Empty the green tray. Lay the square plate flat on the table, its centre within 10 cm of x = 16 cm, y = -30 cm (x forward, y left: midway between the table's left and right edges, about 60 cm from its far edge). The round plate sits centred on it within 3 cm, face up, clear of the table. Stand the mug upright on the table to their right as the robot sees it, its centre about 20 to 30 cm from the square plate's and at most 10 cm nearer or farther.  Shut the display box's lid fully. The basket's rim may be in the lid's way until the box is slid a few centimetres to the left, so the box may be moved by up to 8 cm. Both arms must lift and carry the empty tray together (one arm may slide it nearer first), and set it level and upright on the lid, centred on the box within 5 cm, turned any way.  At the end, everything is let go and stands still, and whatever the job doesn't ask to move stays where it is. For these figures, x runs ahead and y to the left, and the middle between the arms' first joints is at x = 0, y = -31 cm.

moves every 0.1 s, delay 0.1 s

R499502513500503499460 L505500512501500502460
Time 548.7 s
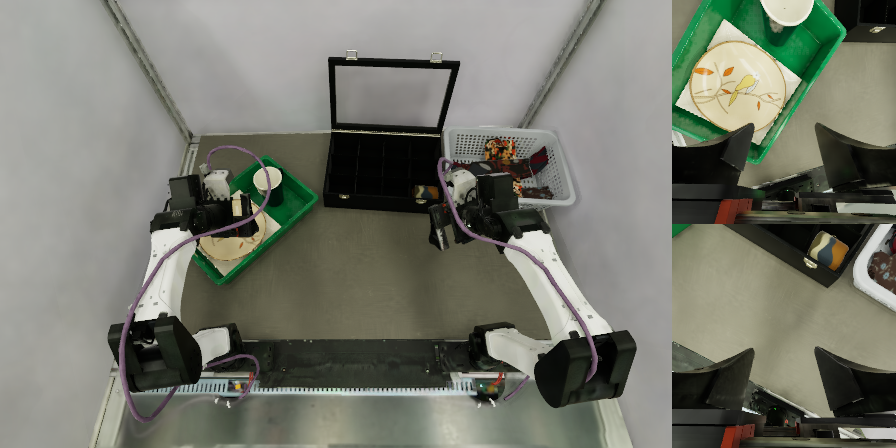C561 R561700355465578552590511543091 L434702362526578557597478485091

R497503526500505499460 L510500524501501504460
R495505549501510497460 L517499544503501507466
R492500570505514497460 L522494563507501509493
R488493589510516497460 L524490577510500511500
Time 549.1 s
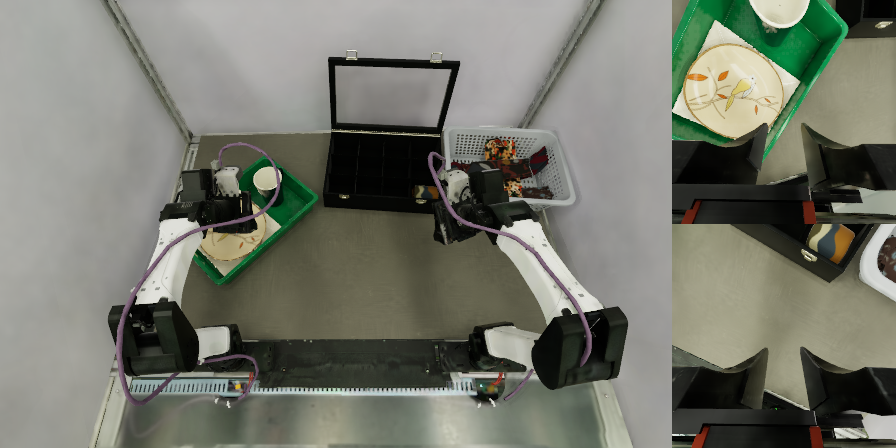C561 R560706361471583547592511538034 L439705369525581553597483481046

R487490597512518497466 L525489584512499512500
R485490599513519498486 L524489585512499512500
R483491599513520498500 L523489583512499512500
R481491596514520498500 L518489571510498510500
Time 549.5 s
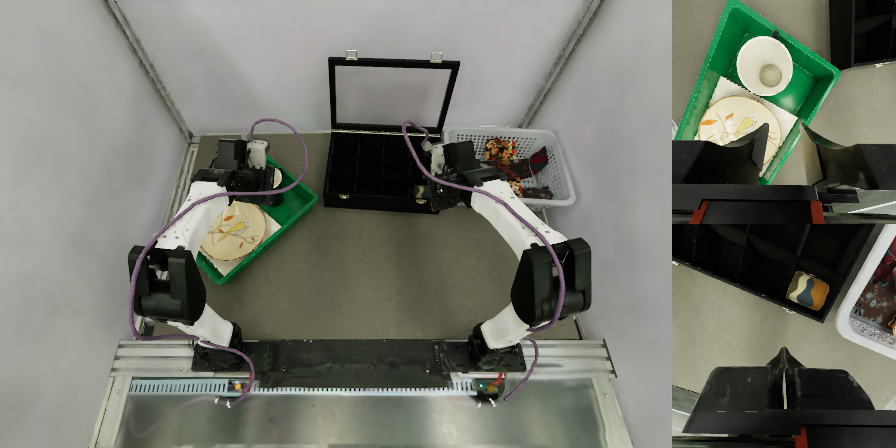C561 R556709383480583552596506527000 L447705389519580556597494477046

R479492595514521498500 L515489561509498509500
R476493591514521499500 L509490542508498507500
R475493588514522499500 L505491529506498505500
R477493577513521499500 L501493516504499503500
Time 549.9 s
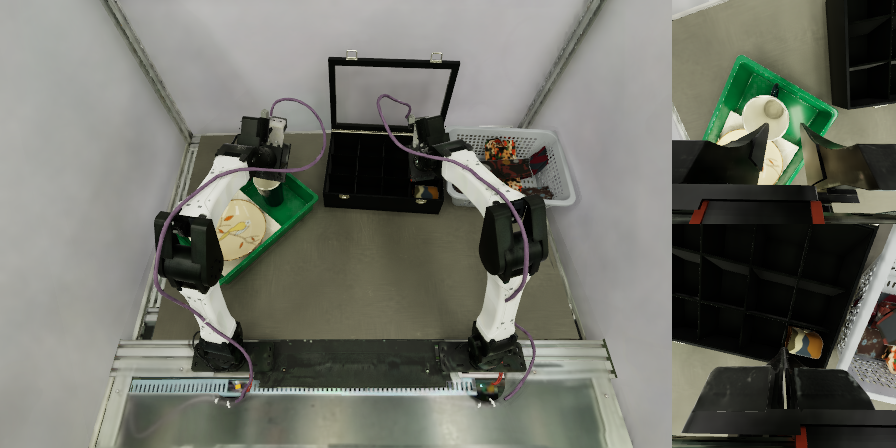C561 R548712410491580560599502512000 L453704406512578561597503476046

R481493566512520499500 L500492512504499502500
R489493545509517499500 L500494508503499502500
R494493531507514499500 L500495506503500501500
R500492517505510499500 L500495506
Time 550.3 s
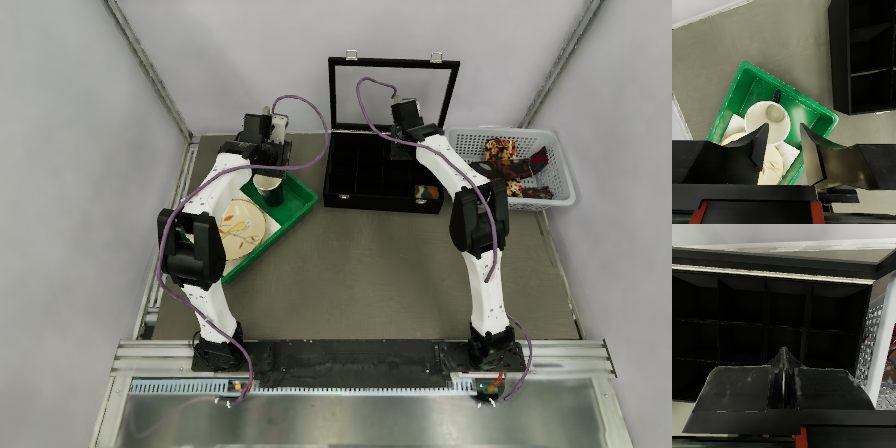C561 R540713429501574568600500498000 L453704408511578562597505477046

R502490510504507500500 L501495506
R503490506503505500500 L501495506
R502490506503504500500 L501495505
R501489507504504500500 L501497504
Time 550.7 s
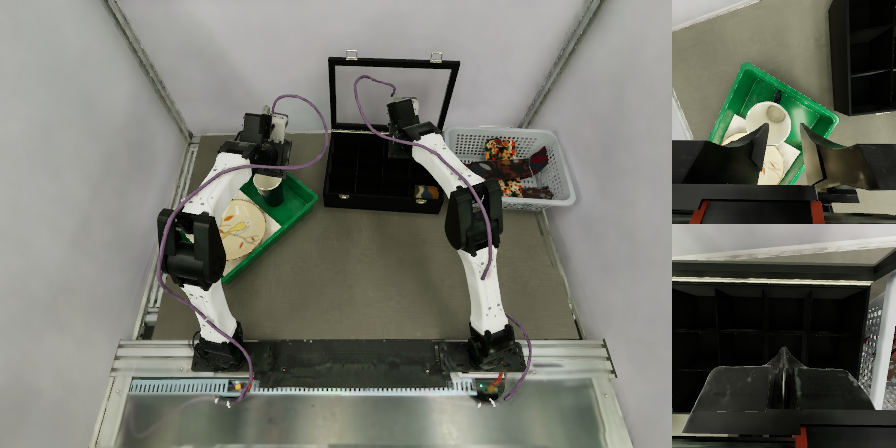C561 R540714430505574568600500494000 L453703409510577563597505478046

R501489508504504500500 L501498503
R501491507504503500500 L501499502
R500496504
hold
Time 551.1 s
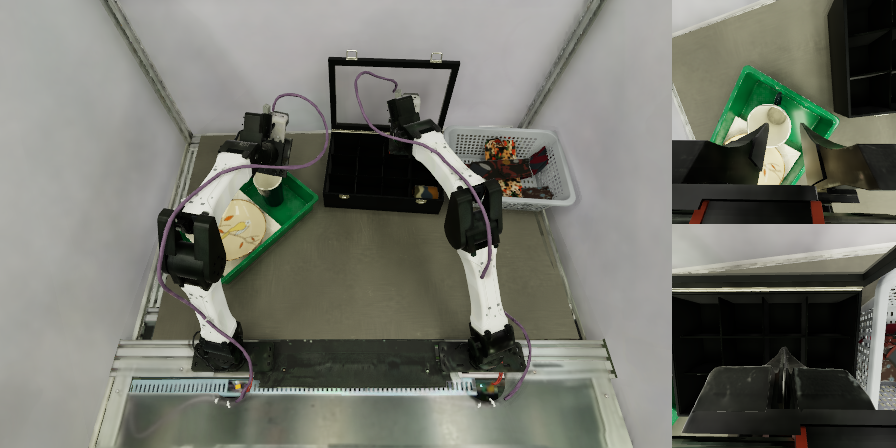C561 R541711432507571570600500491000 L453703409510576564597506477046

hold
hold
hold
hold
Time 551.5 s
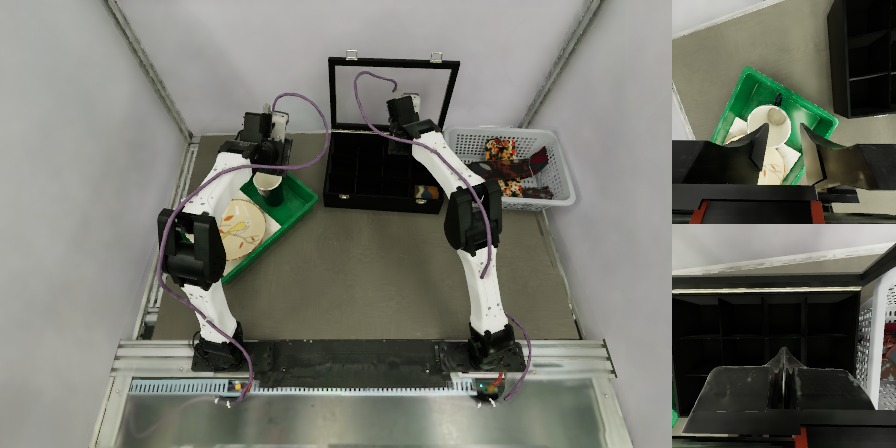C561 R541711432507571570599500490000 L453702410511576564597506477046

hold
R499513500 L501514499
R498525499 L502527498
R497537498 L502538496
R495538499 L502546494
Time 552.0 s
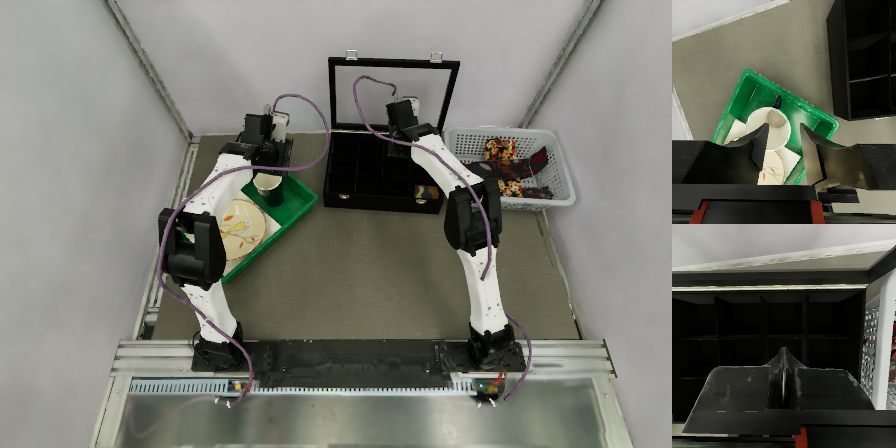C561 R541716432507572569599499490000 L454705410511575565597506477046

R492532502 L501539497
R490531504 L501530500
R487522504 L500517501501500500460
R485514504 L500509500501500500460
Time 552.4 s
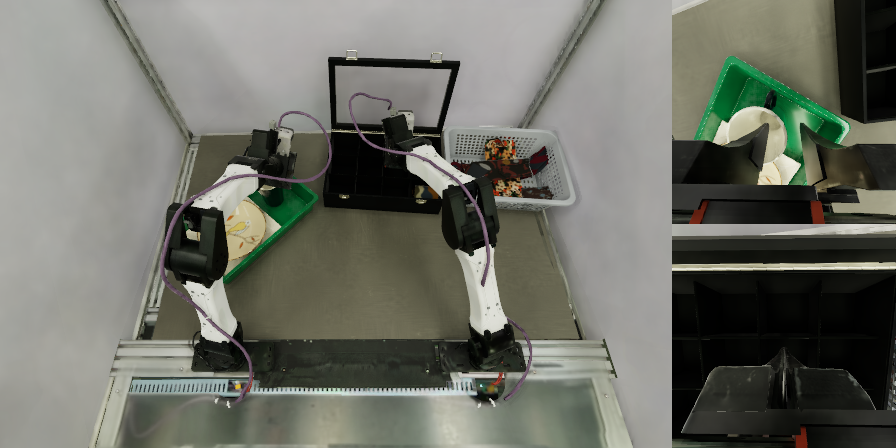C561 R538727431507572569600499491000 L454716409511576564597506477034

R484506504 L499506498500500500466
R483500504 L500506496499500500492
R482495506 L500507496499500499492
R482492506 L500507496499500499492
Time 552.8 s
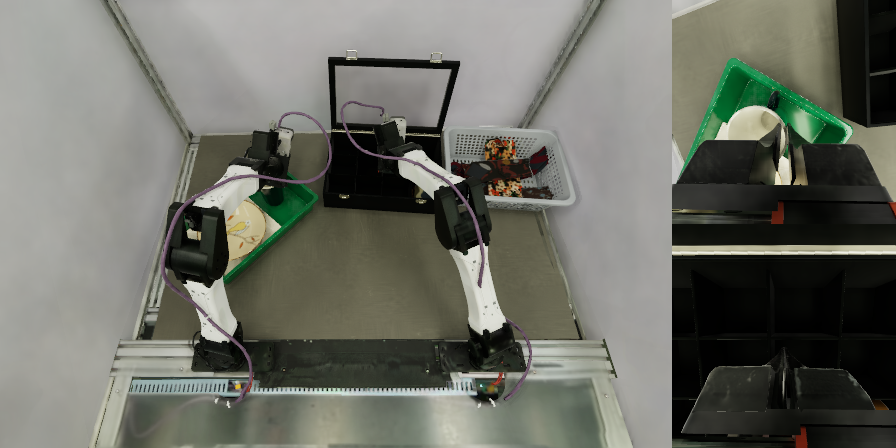C561 R535731431508572569600498490000 L454716410510576565597507477008

R477495503 L500506496
R473498500 L500506495
R470500498498497503500 L499491494
R467501497498497504500 L499476494
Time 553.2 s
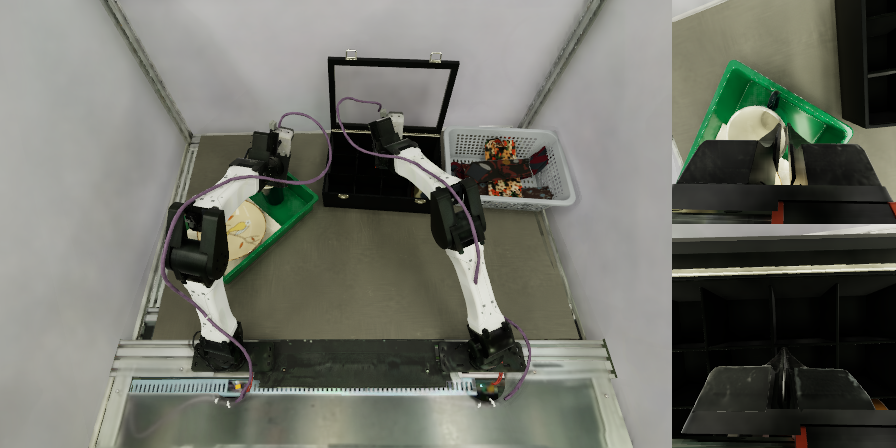C561 R533728434512569571599496487000 L454716410510575566597507477008

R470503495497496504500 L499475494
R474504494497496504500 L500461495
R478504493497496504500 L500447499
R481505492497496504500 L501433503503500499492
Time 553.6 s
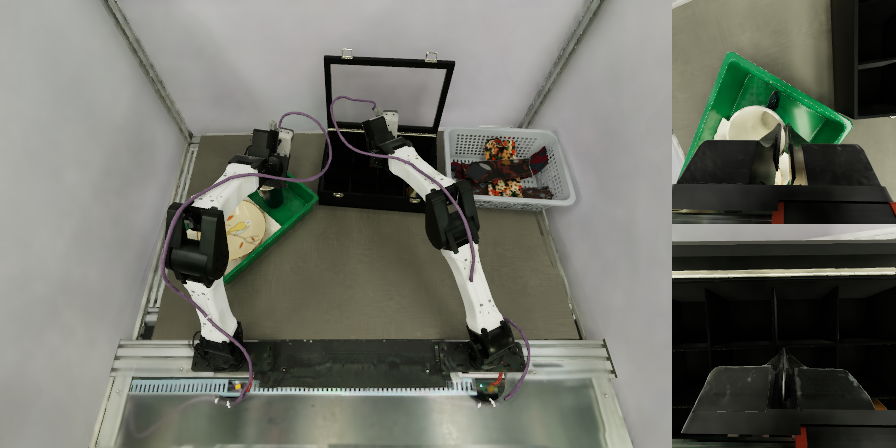C561 R530728435513569572599496486000 L454715408509579561597507477008

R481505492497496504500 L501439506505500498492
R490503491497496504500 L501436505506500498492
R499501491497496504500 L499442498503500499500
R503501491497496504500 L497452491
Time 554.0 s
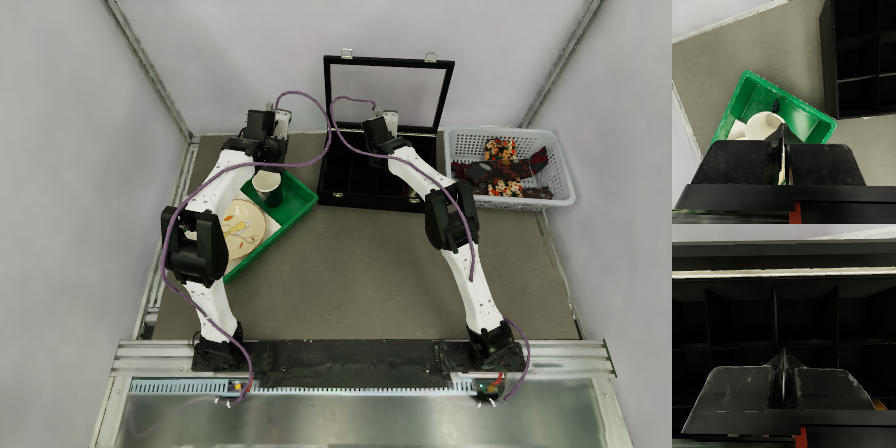C561 R530728435513569572599496486000 L455701411510576564597507477000

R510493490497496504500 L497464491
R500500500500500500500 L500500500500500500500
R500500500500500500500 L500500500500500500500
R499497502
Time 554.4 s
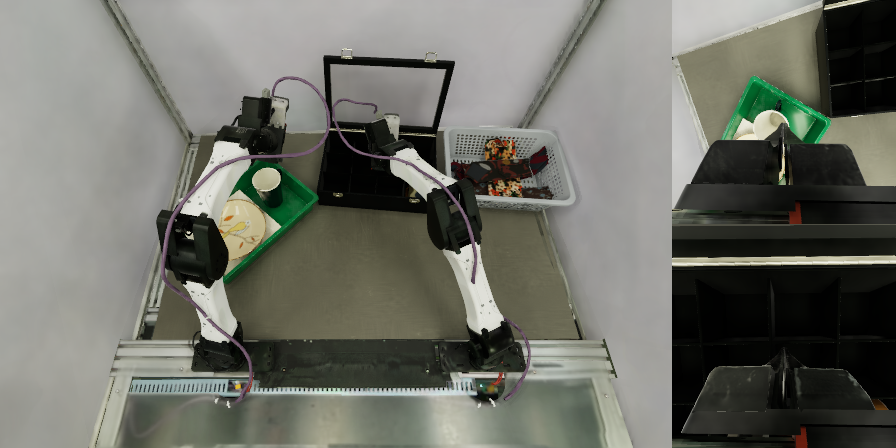C561 R531730434511570570599497487000 L455693412510575565597507477000

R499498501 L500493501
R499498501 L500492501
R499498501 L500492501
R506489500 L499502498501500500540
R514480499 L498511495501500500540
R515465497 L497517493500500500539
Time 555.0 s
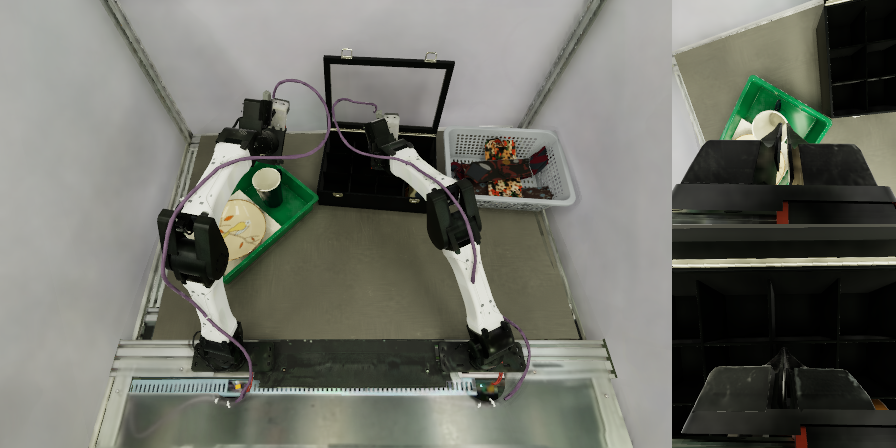C561 R531730434512570570599497487000 L455695412510575565597507477022

R517451496 L497517491500500500508
R517437494 L497507494503499499505
R517422496 L498505497505499499500
R516427499505501500500 L498497498505499499500
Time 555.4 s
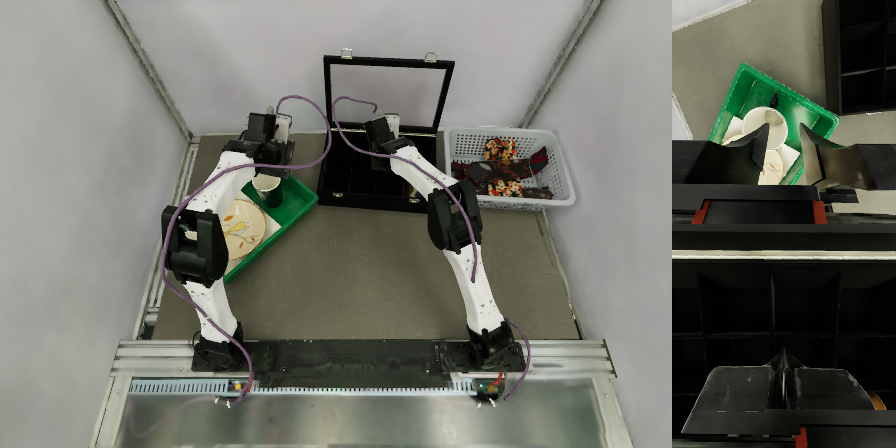C561 R530725432510573568599497489000 L454707409510578561597507477045

R518424498505501500500 L498499499505499499500
R520434495503501499500 L499498500505500498500
R520447496 L499508499504500499500
R519460496502501498500 L499514499503500499500
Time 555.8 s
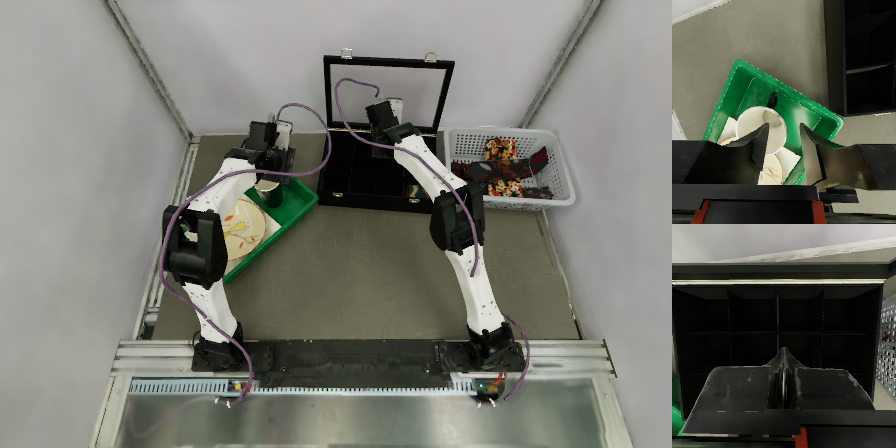C561 R530711432508570571599500489000 L454711408510578562597507477046

R520473495501501497500 L499513501504499499500
R520475496501501497500 L499511502504499499500
R519474498502501498500 L499504503504499499460
R519474498502501498500 L499499503503500499460
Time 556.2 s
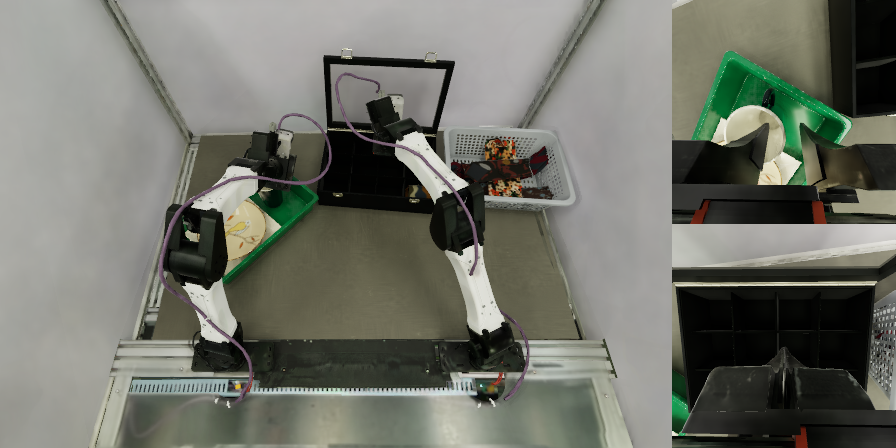C561 R530711431509572569599498489000 L454717407510577563597507477034

R517473500503502499500 L499496503502500499466
R515476501503502499500 L500497501501500499492
R511485502503502499500 L500497501501500499493
R506496502 L500497501501500499493
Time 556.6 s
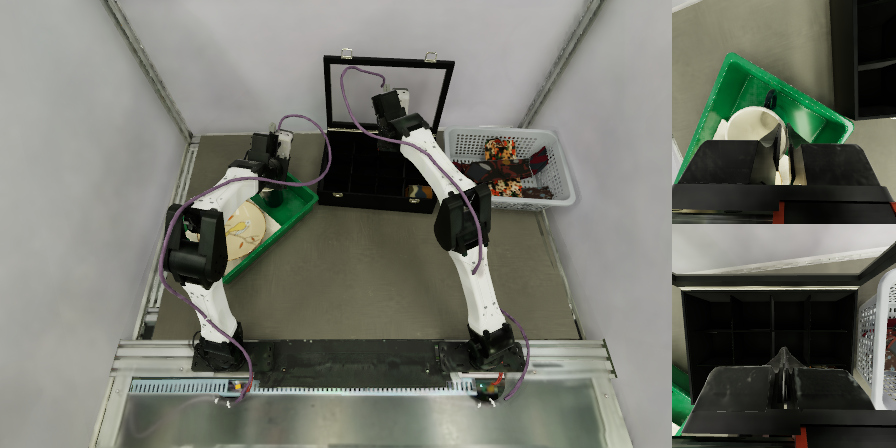C561 R534703431509570571599499488000 L454717408509576564597507477008

R502504502 L500482501
R500506501 L501467501
R499507501 L501464500
R499507501 L501450502
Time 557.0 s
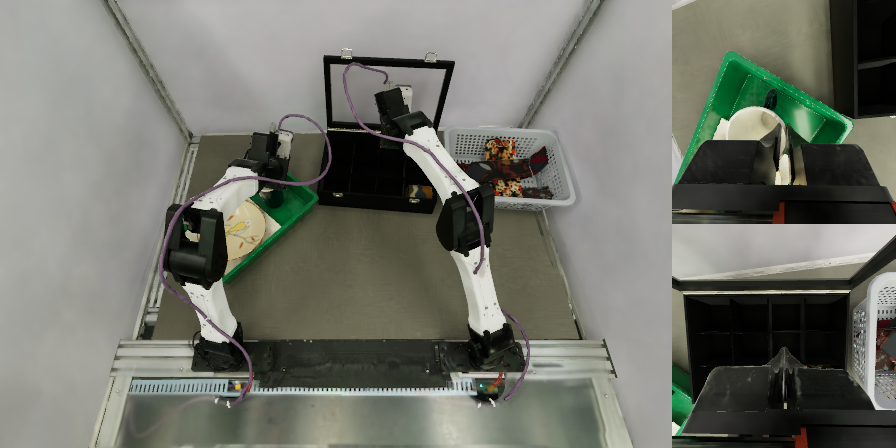C561 R535702431510569571599498488000 L454716407510578562597507477008

R498506501 L500441505505499499493
R498506501 L500435506506499499493
R498507501 L500441506506499499493
R497506501 L499447503506499499493
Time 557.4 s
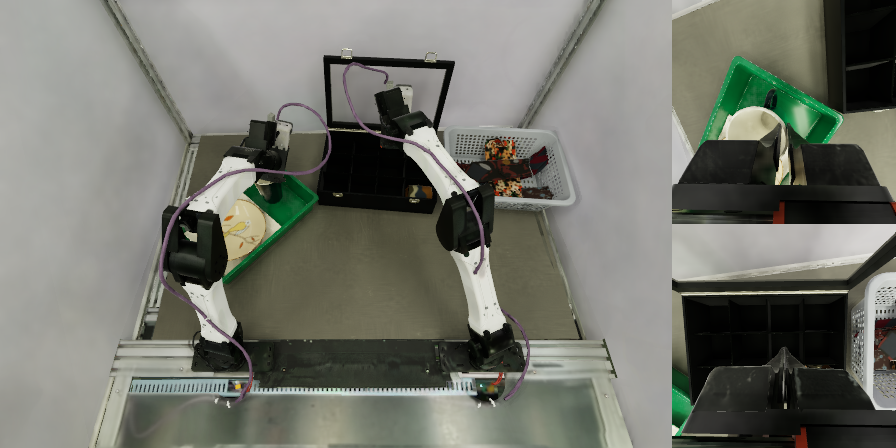C561 R535702431511569571599497487000 L454708408510579561597506476008

R497506501 L499452501505499499493
R497506501 L498455500505499499493
R498506501 L499455501506499499493
R498506501 L499457503506499499493
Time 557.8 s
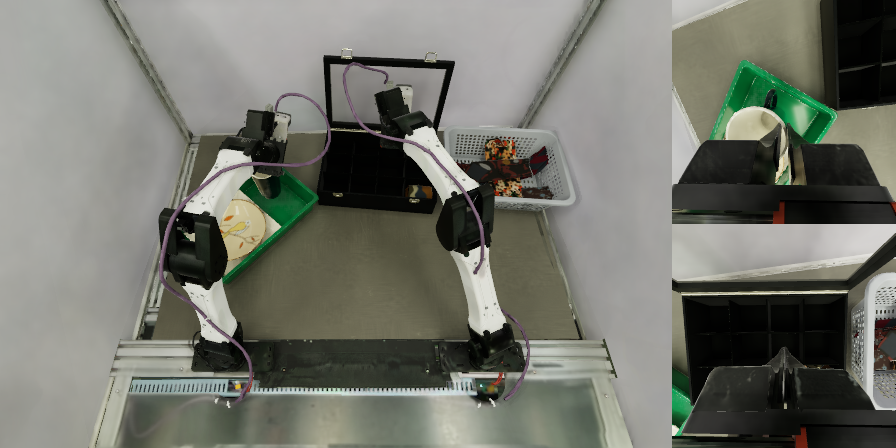C561 R535702431511569572599497487000 L454701407510579560597506476008

R499506501 L499459503506499499493
R499507500 L499460503506499499493
R499506500 L499462503507499499493
R499505499 L499465503506499499493
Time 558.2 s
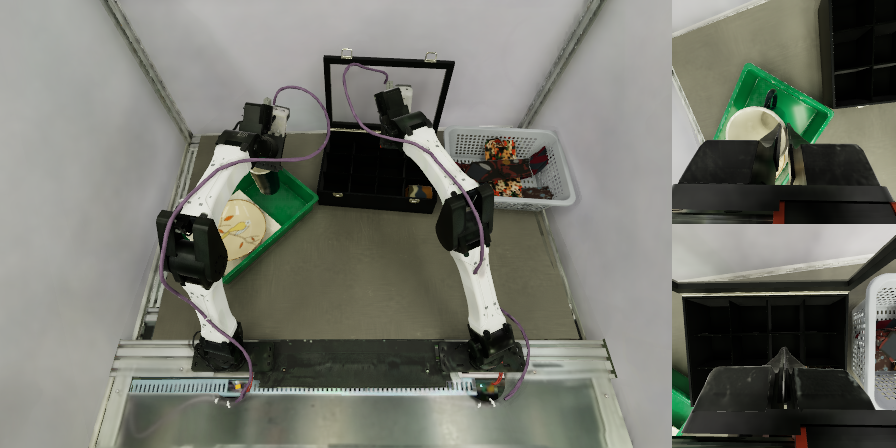C561 R535703431511569572599497487000 L454696408510579560597506476008

R500503499 L499468503506499499493
L499469504506499499493
L500472505507499499493
R500498500 L499474504506499499493
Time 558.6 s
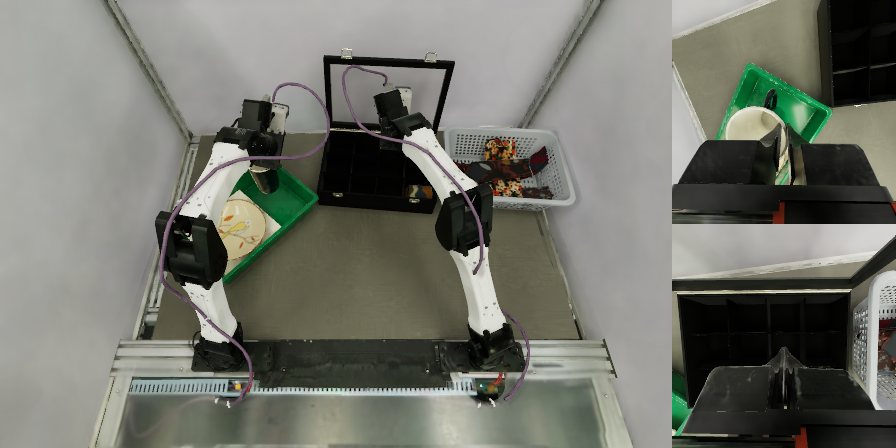C561 R535704431511570571599497487000 L454695407510579560597506476008

R500497500 L499475505506499499493
R500497500 L499475505506499499493
R499497500 L500476505507499499493
R499497500 L500482503505499499493
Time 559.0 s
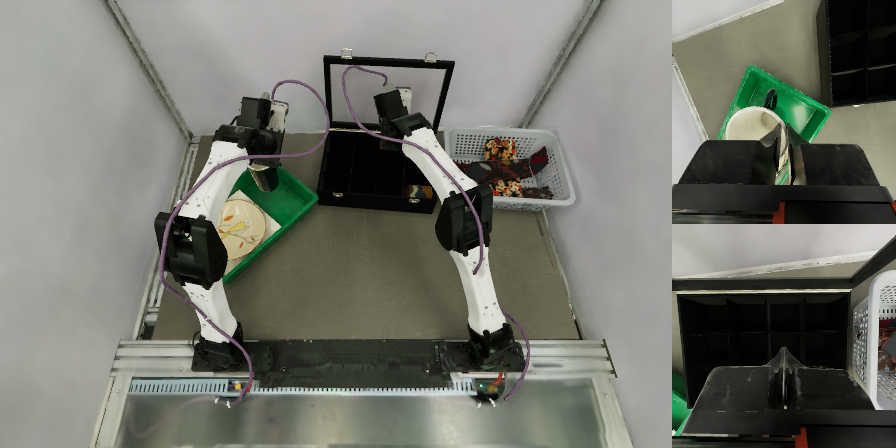C561 R535705431511570571599497487000 L454692408510578561597506476008

R499497500 L500488501504499499493
R500498500 L499489501503499499493
R500498500 L500490501503500499493
R500498500 L500492501
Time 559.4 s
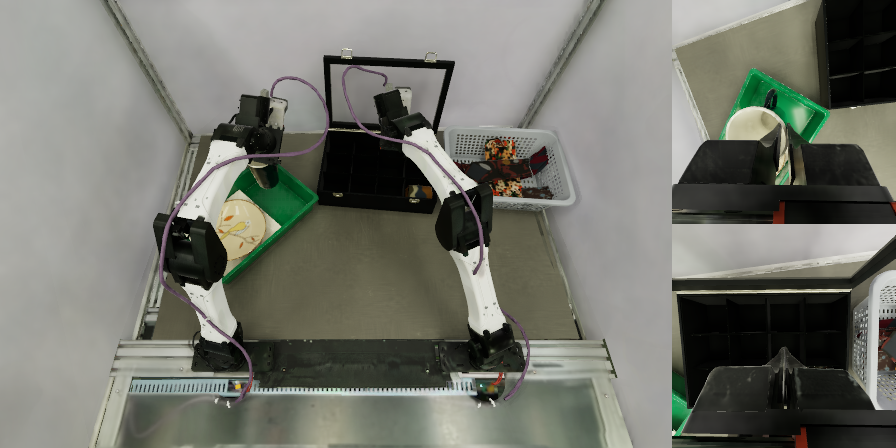C561 R535705431511570571599497487000 L454690408510577563597506476008

R500498500 L500495501
R500498500 L500498501
R500498500
R500498500 L501501502
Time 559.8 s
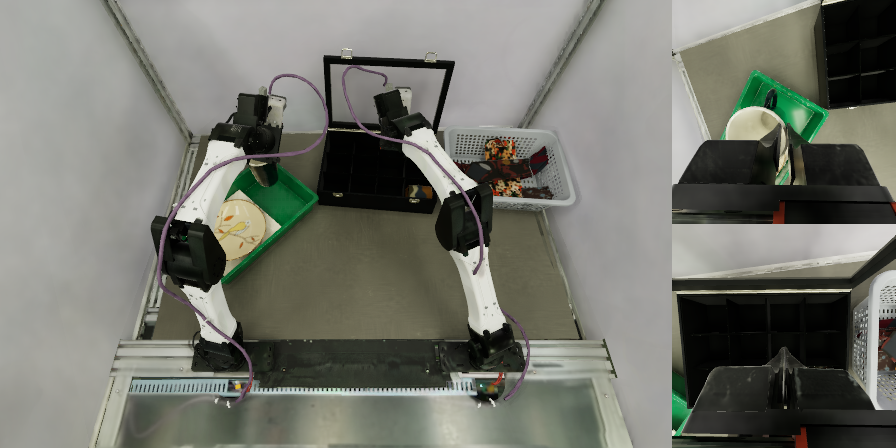C561 R535705431511570571599497487000 L454688408511576564597506477008

R500498500 L501501501
R500498500 L501501501
R500498500 L501501502
R500498500 L501501501
R500498500 L500501501
R499498500
R499498500
R500498500 L500502500
R500498500 L500502500
R500498500 L500502500
R513495495500500501540 L511502492500502500493
R527493491500500501540 L522502484500505500493
R548488481499501502540 L538501471499509500493
R568475478501502503539 L553502458499513500493
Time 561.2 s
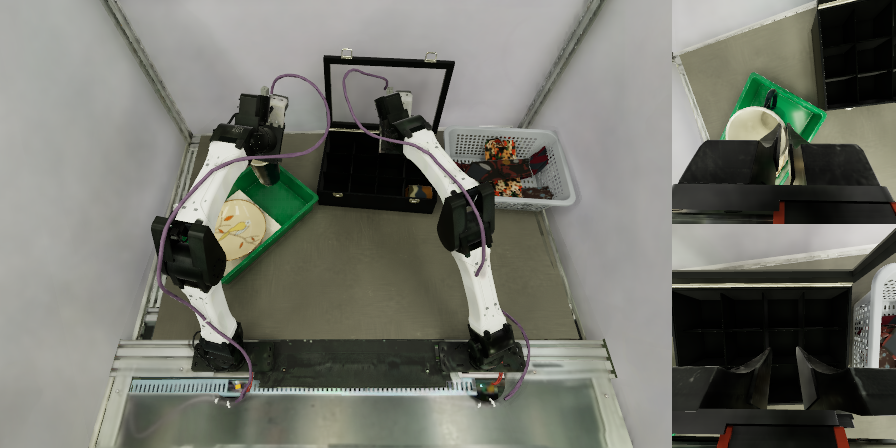C561 R538708428512572568599496487039 L457688407512575565596506474008

R580463475505502504535 L562501450499515501493
R581460472507500503522 L563502447499516501493
R574465464506498503500 L561504447499515501493
R567472459505497502500 L559507449499515502493
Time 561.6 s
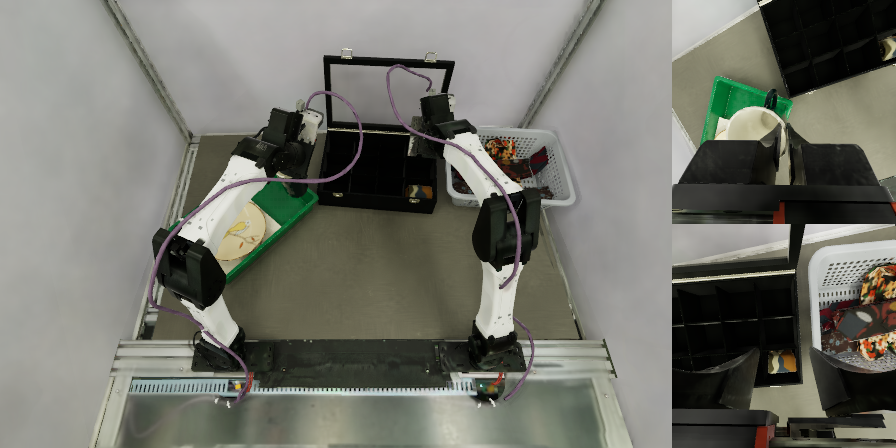C561 R566699417515572567598498480075 L481685390528574561588505454008

R560478451504496501500 L557511449498514503493
R557481445503496501500 L557511449499515503493
R551480439503496501500 L557513449499515503493
R547479435504496501500 L556514449499515503493
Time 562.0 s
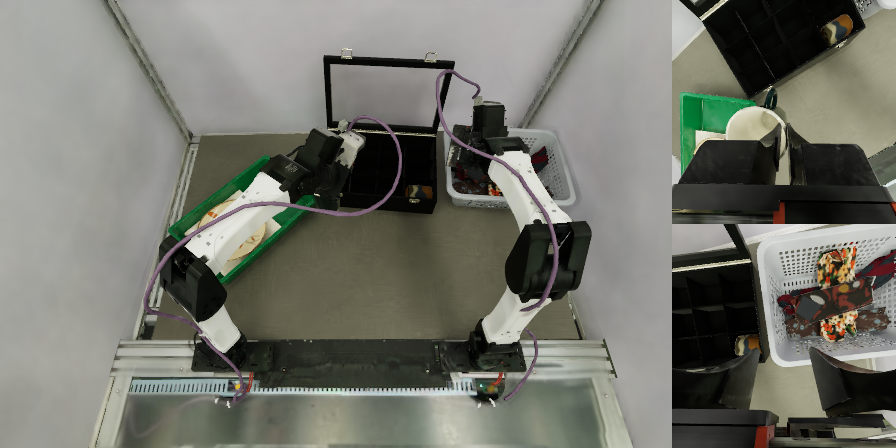C561 R584693402515572568598500478075 L500686376538574555579505439008

R540481430504496500500 L555513450499513503493
R534484426503495499500 L556515451499512503493
R525489431501495499500 L558519452499511504493
R519495436499495499500 L561522455500511504493
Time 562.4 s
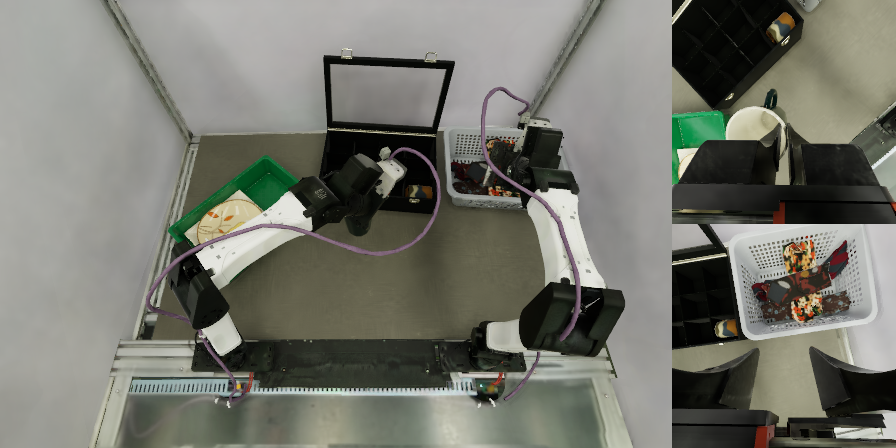C561 R599684381518566573597501475075 L519686358549574547566504425008

R510503452497494500500 L561524456500511504493
R504511464495494501500 L561524456500512503493
R499515479494494502500 L560523456501512503493
R496517488494495502500 L561523455501513503493
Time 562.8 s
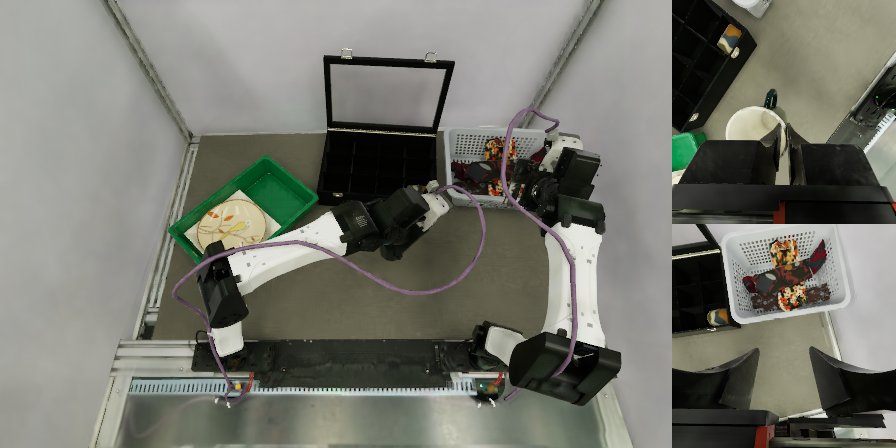C561 R605679367519562576597500475075 L539690341555575537552504414008

R496516493495495502500 L559524457502513503493
R496515494495496502500 L556525459501513503493
R497514495496497502500 L544530469501510504493
R498514495496497502500 L535533479501507504493
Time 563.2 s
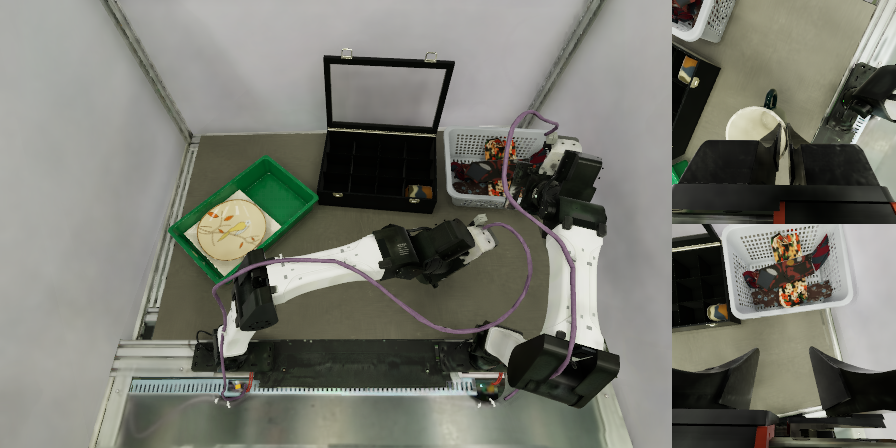C561 R604680366517564575597501478075 L561694324562574527536504407007

R498512495496498501500 L524540490501504504493
R499507497498498501500 L519544498501502504493
R499503499 L516542504501501503493
L513541505501501503493
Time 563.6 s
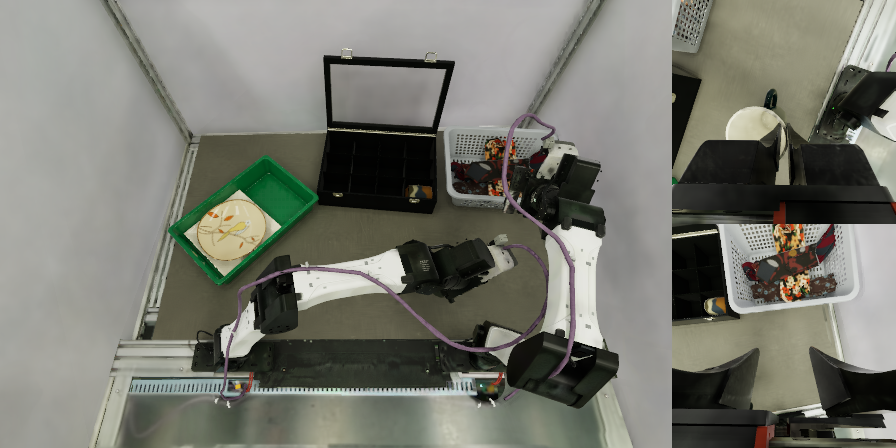C561 R604683365515566573598501479075 L567702321562574525533504406007

L508537504501501503493
L504534503501501503493
L500534502501501504493
L498536502501501505493
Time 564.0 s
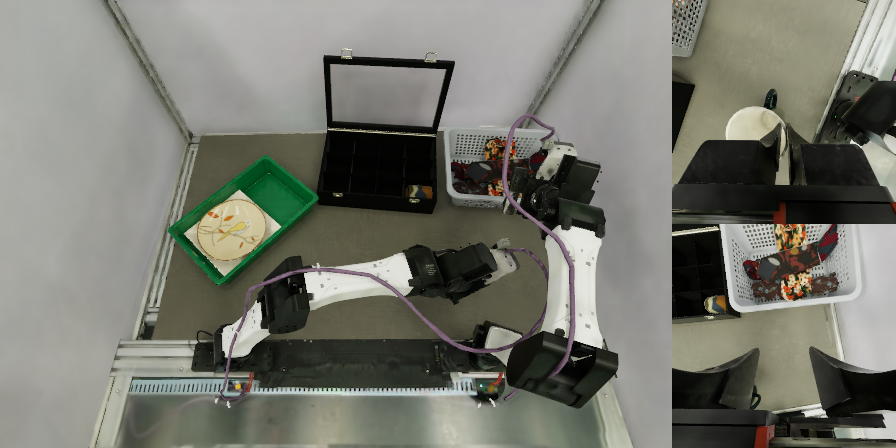C561 R603683364514567573598501480075 L571707322564573526533504406007

L497538502501501506493
L497539502501501506493
L496536502501501506493
L495532502501501506493
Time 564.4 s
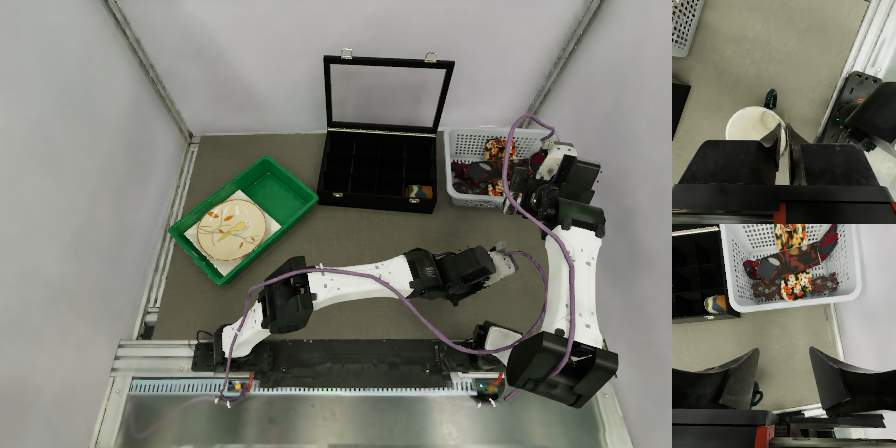C561 R603683364514567573598501480075 L571710322564573526533504406007

L495528501501501506535
L495525501501501506535
L494525501501500506530
L489529500500500509500
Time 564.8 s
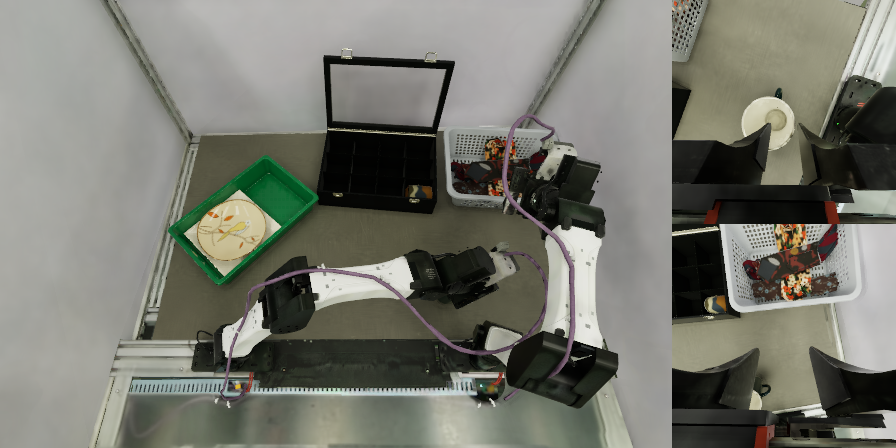C561 R603683364514567573598501480075 L573709323567570526533504406041

L487531499499500510500
L488527499498500509500
L490520499498500507500
L489499498499499505500
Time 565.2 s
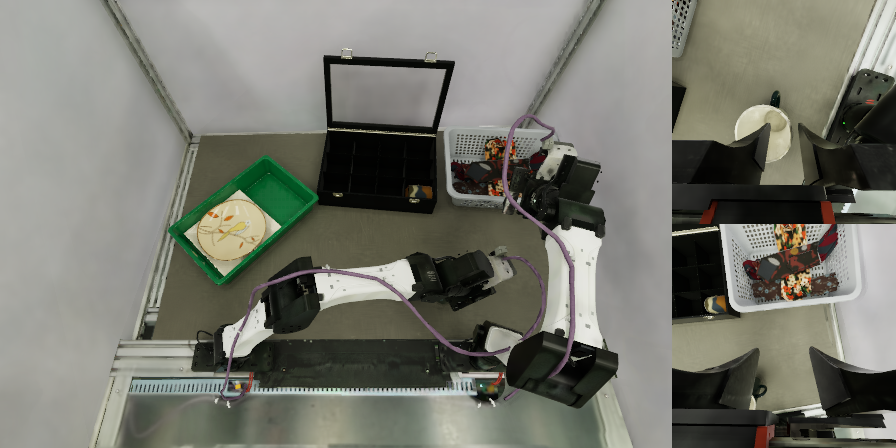C561 R603683364514567573598501480076 L572715322563573526532506405041

L489479498
L489463497
L490448497
L495441497500500495500
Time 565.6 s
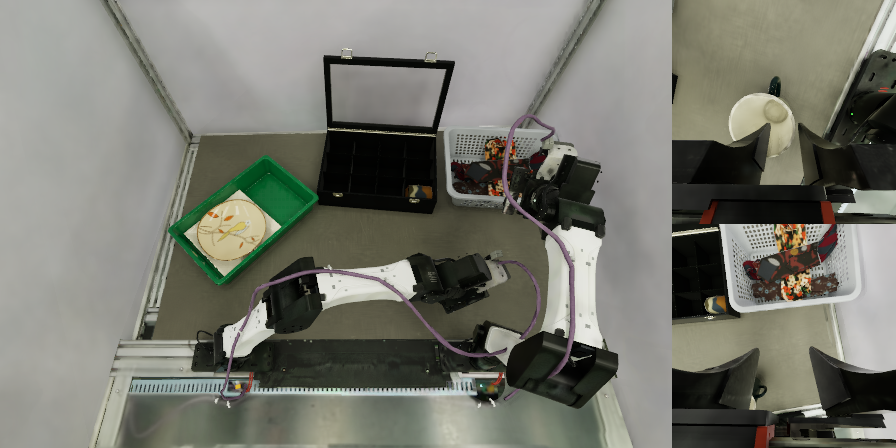C561 R603683365514567573598501480076 L568718322556579525532507405041

L495441497501500494500
L497450498501500493500
L499459498501500494500
L500465499501499494500
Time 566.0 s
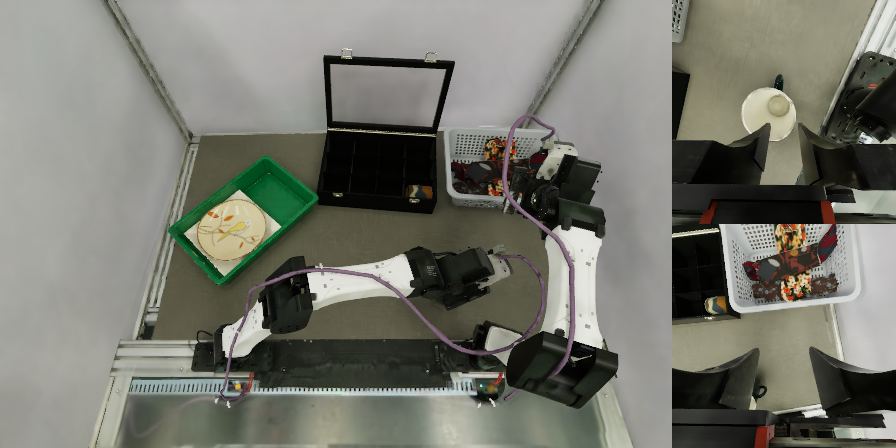C561 R604683365514566574598501480076 L566711322556579525532508406041

L501468499500500494500
L502468500501500493500
L503468500501500493500
L504469499501500493500
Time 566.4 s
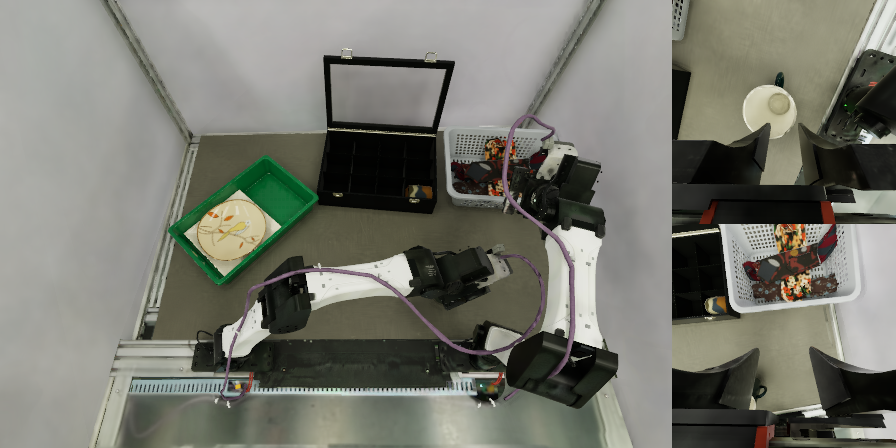C561 R604683365514566574598501480076 L565710322556579525532508406041

L504474499500500494500
L502485500500500497500
hold
L499509499
